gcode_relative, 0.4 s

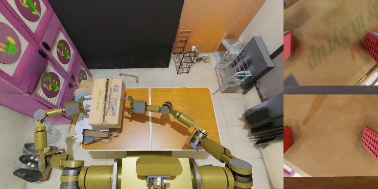R 487 224 237, 26 92 -30, -78 1 -63, 83. L 485 451 253, 40 -82 -41, 73 1 68, 83. Camera 54 49 1323, 43 2 -90, 0 -100 -2

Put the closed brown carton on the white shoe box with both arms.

T1 G91 G1 X-6.6 Y22.8 Z-2.0 A0.4 B0.2 C-0.5 S82.9
T2 G91 G1 X-5.6 Y22.7 Z-1.5 A0.4 B-0.1 C-0.1 S83.0
